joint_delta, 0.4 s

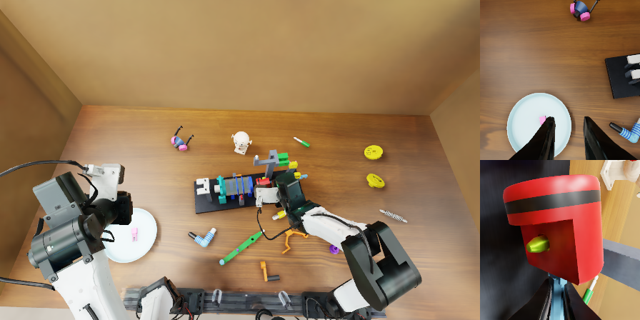R joints 28 97 42 13 12 -80, 385 -85 65, 73 16 -67, 65 13 75, 11. L joints 34 60 80 -75 16 28, 224 338 312, 63 6 -77, 3 -100 -5, 24. Camera 12 40 895, 49 1 -87, 3 -100 0

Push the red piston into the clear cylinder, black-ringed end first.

R480502504495451540489 L500500500500500500501
